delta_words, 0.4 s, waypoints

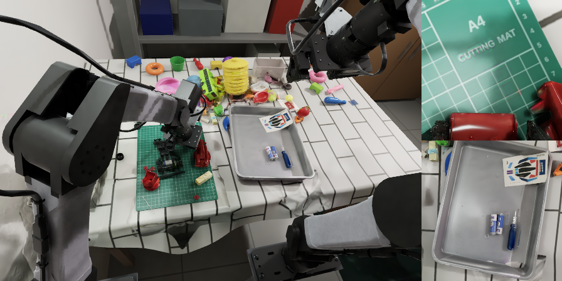R 229 256 401, -8 88 48, 98 -1 19, 94. L -34 559 455, 13 91 39, 95 -1 -30, 49. Camera 578, 6 77 64, 100 -7 0

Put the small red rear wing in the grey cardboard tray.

L right 0 tipaway 0 close 18
